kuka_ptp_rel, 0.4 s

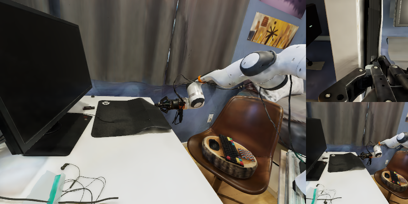R joints -38 80 24 -63 73 116 -48, 781 -91 28, 60 78 -14, 9 11 99, 10. Camera 214 593 398, 62 -70 -36, -71 -69 12

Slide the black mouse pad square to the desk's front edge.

PTP_REL {A1 0.21, A2 0.21, A3 -0.13, A4 0.35, A5 -0.10, A6 -0.09, A7 0.25}
GRIP(2.9)
